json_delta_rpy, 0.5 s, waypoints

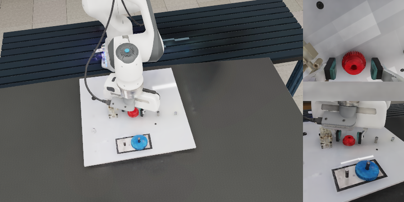R 366 -34 13, 0 0 -100, 55 84 0, 54. Camera 1055 -143 985, -59 15 -80, 27 96 -1

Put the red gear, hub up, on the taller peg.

{"arm": {"position": {"x": 0.8, "y": 0.0, "z": -0.2}, "rotation": {"roll": -0.1, "pitch": 0.2, "yaw": -0.1}, "grip": 0.00}}
